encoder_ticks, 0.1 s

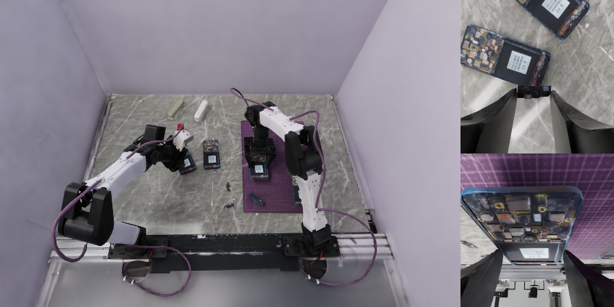R joints 23 131 107 -79 -5 24, 321 -137 45, -23 -1 -97, -2 -100 1, 72. L joints -15 80 49 -22 23 26, 309 176 97, 44 -52 -74, -75 -67 2, 41. Camera -181 10 954, 52 -3 -85, -1 -100 3
2311,3543,3260,1148,1995,2322,72,1878,2964,2601,1793,2306,2340,41

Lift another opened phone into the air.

2324,3494,3264,1134,1985,2423,31,1668,2891,2553,1830,2124,2131,36
